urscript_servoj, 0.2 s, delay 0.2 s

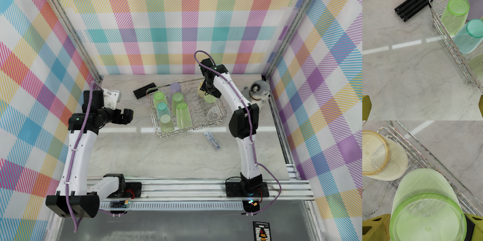R joints 22 131 131 -73 15 50, 490 -160 153, 35 -14 -93, -50 -87 -6, 59. L joints -1 62 72 -59 7 8, 285 281 276, 64 -14 -75, -20 -98 1, 92. Camera -161 -1 960, 50 1 -86, 0 -100 -1
servoj([0.3800, 2.2867, 2.2885, -1.2700, 0.2647, 0.8673]) # right
rq_move(94) # right
servoj([-0.0215, 1.0748, 1.2519, -1.0281, 0.1278, 0.1382]) # left
rq_move(3) # left

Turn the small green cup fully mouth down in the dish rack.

servoj([0.3748, 2.3481, 2.3363, -1.3164, 0.2282, 0.8949]) # right
rq_move(206) # right
rq_move(0) # left
